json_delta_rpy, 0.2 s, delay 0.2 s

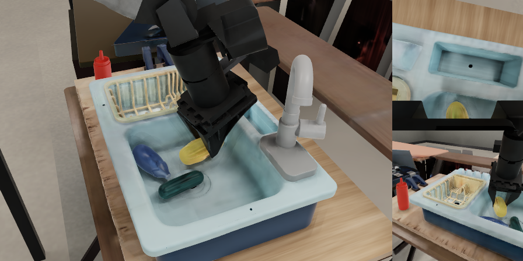R 425 -109 47, 37 8 -92, 21 -98 0, 27. Camera 240 -541 460, 28 72 -63, 93 -37 -1

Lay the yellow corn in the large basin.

{"arm": {"position": {"x": 0.5, "y": -0.2, "z": -0.5}, "grip": 0.56}}
